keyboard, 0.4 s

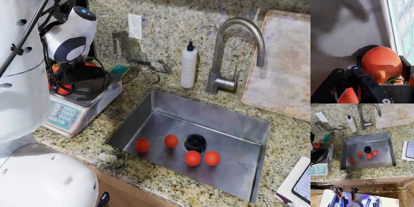R -349 562 782, -42 89 17, -74 -23 -63, 58. Camera 825, 0 63 77, 100 0 0

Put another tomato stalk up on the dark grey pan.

> x40
